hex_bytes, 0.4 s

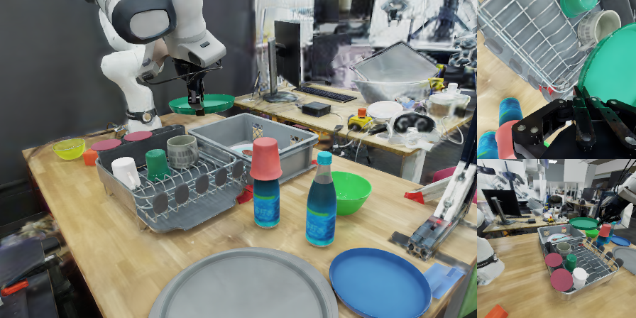R -111 225 783, 0 91 40, -1 -40 91, 5. Camera 515, -2 42 91, 100 6 0

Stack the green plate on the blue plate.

68C68B6D481A7B68BDFFF
